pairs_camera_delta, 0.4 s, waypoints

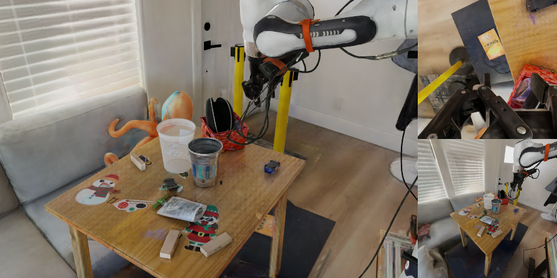R 171 -122 1086, 18 72 68, -78 52 -34, 56. Camera 620, 0 -87 -49

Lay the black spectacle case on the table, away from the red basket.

position x=-109 y=-52 z=+64 rotation rx=+9.2 ry=+16.7 rz=+15.4 grip=-16
